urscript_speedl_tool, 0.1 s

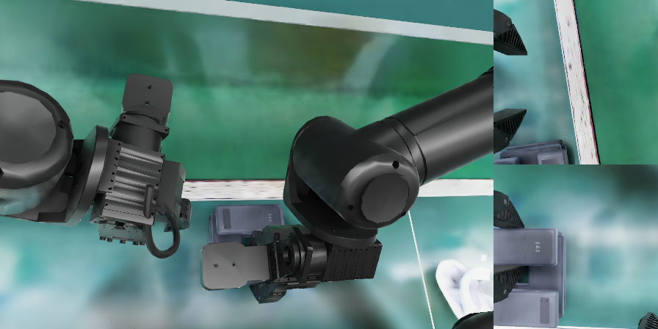R 197 654 70, 1 100 0, -9 0 100, 47. L 10 592 126, 0 100 0, 100 0 -9, 69. Camera 702, 25 91 34, 96 -27 0

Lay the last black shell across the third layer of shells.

speedl(in_tool([0.003, 0.008, -0.004, -0.03, 0.01, -0.03]), a=5) # right
rq_move(109) # right
speedl(in_tool([0.000, 0.000, 0.000, 0.00, 0.00, 0.00]), a=5) # left
rq_move(91) # left
